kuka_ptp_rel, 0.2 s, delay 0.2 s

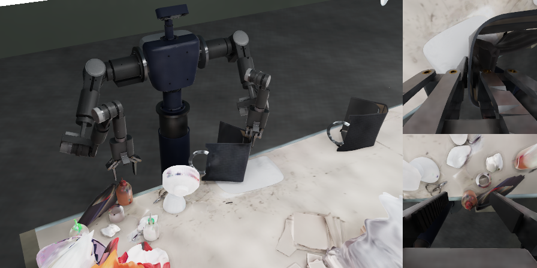R joints -42 63 87 -102 38 148 16, 458 -421 205, -2 -1 -100, -3 -100 1, 74. L joints -136 -101 123 -96 -34 133 -24, 493 181 186, -3 -14 -99, -53 -84 13, 6. Camera 1723 -726 1282, -73 38 -56, 46 89 0

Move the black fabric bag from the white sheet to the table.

R: PTP_REL {A1 2.54, A2 -2.11, A3 -0.79, A4 5.39, A5 -0.41, A6 -1.95, A7 -3.74}
L: PTP_REL {A1 -1.73, A2 0.49, A3 -1.65, A4 -0.22, A5 -1.23, A6 1.75, A7 0.29}
L: GRIP(0.0)
